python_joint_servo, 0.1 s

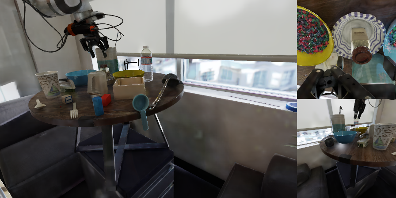R joints 4 -3 4 -114 3 130 -11, 615 101 159, 31 8 -95, -33 94 -2, 70. Camera 70 -610 241, 75 55 -37, 58 -81 -5
arm.servo_j([0.078, -0.046, 0.074, -1.987, 0.046, 2.267, -0.196])
arm.gripper.move(0.070)

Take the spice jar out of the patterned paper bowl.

arm.servo_j([0.081, -0.019, 0.075, -1.985, 0.085, 2.301, -0.229])
